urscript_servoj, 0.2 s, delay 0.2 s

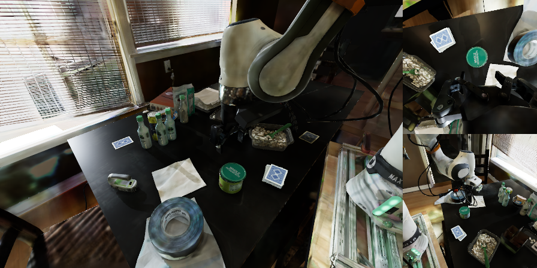R joints 18 1 -3 -153 -1 154 36, 405 102 160, 0 -1 -100, 34 94 -1, 88. Camera 228 499 523, 48 -65 -59, -81 -58 -3
servoj([0.3072, 0.0185, -0.0604, -2.6690, -0.0092, 2.6878, 0.6222])
rq_move(0)

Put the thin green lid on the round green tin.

servoj([0.3078, 0.0221, -0.0600, -2.6571, -0.0090, 2.6775, 0.6223])
